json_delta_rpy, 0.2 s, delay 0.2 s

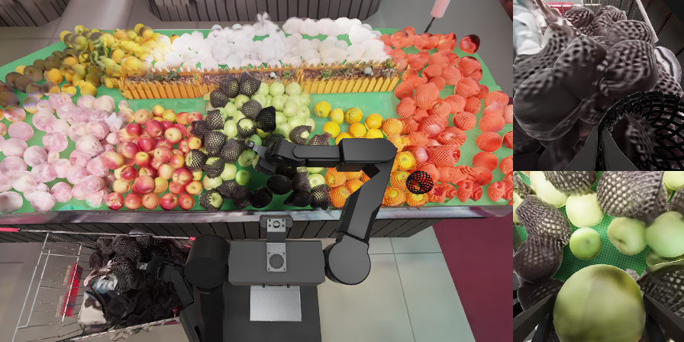R 397 40 161, 25 42 -87, 93 -34 11, 74. L 58 550 -183, 26 77 -58, 97 -23 13, 3. Camera -136 45 1121, 46 1 -89, 0 -100 -1

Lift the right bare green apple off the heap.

{"right": {"position": {"x": -7.8, "y": -3.2, "z": 21.1}, "rotation": {"roll": 5.5, "pitch": -0.1, "yaw": -0.3}, "grip": 0.66}, "left": {"position": {"x": -0.5, "y": 9.4, "z": 48.7}, "rotation": {"roll": 5.8, "pitch": -1.1, "yaw": 0.1}, "grip": 0.00}}
